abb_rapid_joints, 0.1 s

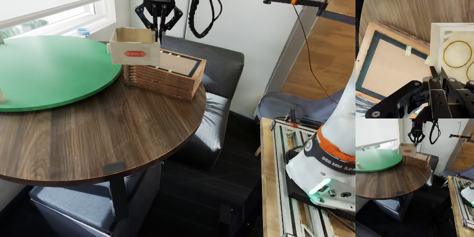R joints 1 1 -8 -117 0 117 55, 543 -61 180, -3 0 -100, 88 47 -3, 6. Camera 295 485 391, 21 -74 -65, -93 -36 12
MoveAbsJ [1.1,0.7,-7.6,-117.5,-0.4,117.2,55.3], vmax, fine, tool0;
g_MoveTo 6.0;

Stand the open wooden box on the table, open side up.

MoveAbsJ [4.9,-6.5,-3.1,-126.7,-0.9,120.9,63.9], vmax, fine, tool0;
g_MoveTo 0.4;
